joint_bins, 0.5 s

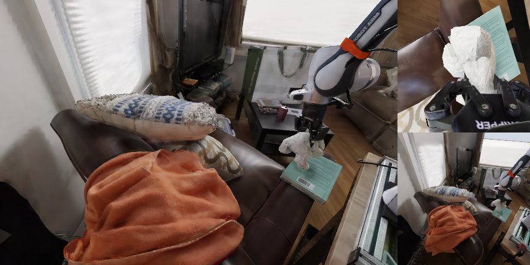R joints -3 11 -11 -157 6 155 -81, 323 -93 302, -20 4 -98, -86 48 19, 48. Camera 235 619 717, 57 -58 -58, -68 -73 7

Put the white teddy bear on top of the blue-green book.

131 115 121 96 94 153 141 28
